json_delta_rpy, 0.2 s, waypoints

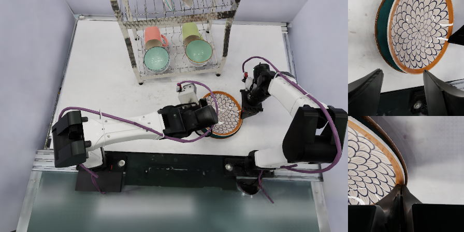R 219 -288 46, -2 12 -99, -2 -99 -11, 0. L 168 -95 137, 56 -32 -76, 12 -88 46, 60. Camera -38 -2 827, 30 1 -95, 4 -100 0

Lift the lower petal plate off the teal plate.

{"right": {"position": {"x": -0.4, "y": 16.8, "z": -22.0}, "rotation": {"roll": 1.5, "pitch": 0.0, "yaw": 3.1}}, "left": {"position": {"x": -0.8, "y": -0.5, "z": 0.5}, "rotation": {"roll": 0.4, "pitch": 0.2, "yaw": -0.4}}}
